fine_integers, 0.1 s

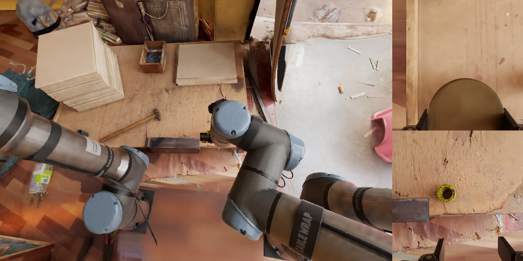R 290 -23 275, 17 2 -98, 11 -99 0, 65. L 241 750 164, 17 2 -98, 11 -99 0, 81. Camera 81 -2 886, 36 11 -92, 14 -99 -7
28975,-2297,27537,-31159,-1759,-2759,6543,24076,75008,16424,-31192,-1749,-2715,8123

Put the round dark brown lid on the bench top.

28980,-2280,27520,-31165,-1758,-2759,6566,29714,74735,14460,-31184,-1758,-2722,4069
